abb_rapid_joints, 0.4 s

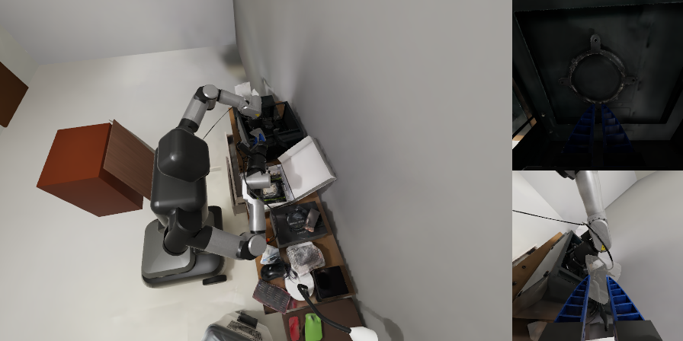R joints -62 -30 46 -112 126 -31 45, 369 225 278, 22 97 -12, 59 -3 81, 30. L joints -77 85 -86 -80 -77 -70 -106, 390 427 23, 0 0 -100, 9 -100 0, 11. Camera 219 -460 1120, 10 50 -86, 98 -20 0
T_ROB_R: MoveAbsJ [-62.2,-30.5,46.1,-112.4,126.1,-30.6,44.7], vmax, fine, tool0;
T_ROB_R: g_MoveTo 29.6;
T_ROB_L: MoveAbsJ [-77.3,85.0,-86.0,-80.0,-76.9,-70.4,-106.0], vmax, fine, tool0;
T_ROB_L: g_MoveTo 11.2;

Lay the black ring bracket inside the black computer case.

T_ROB_R: g_MoveTo 0.0;
T_ROB_L: g_MoveTo 35.4;
